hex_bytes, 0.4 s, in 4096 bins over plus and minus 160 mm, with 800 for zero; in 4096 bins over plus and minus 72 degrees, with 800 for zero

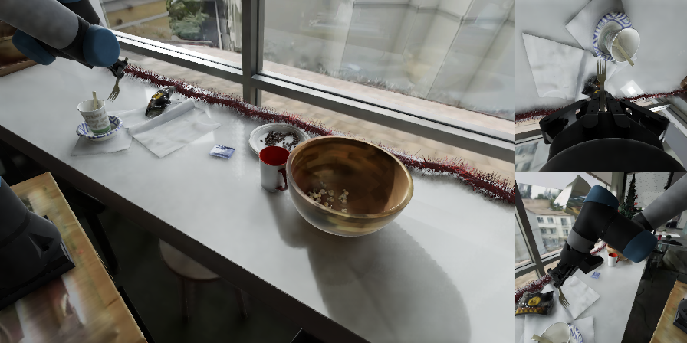R -433 358 851, -5 86 51, -88 -27 38, 9. Camera 587, 1 67 74, 100 -2 0

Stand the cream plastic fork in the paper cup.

9F3B4B6E378064B5A7FFF
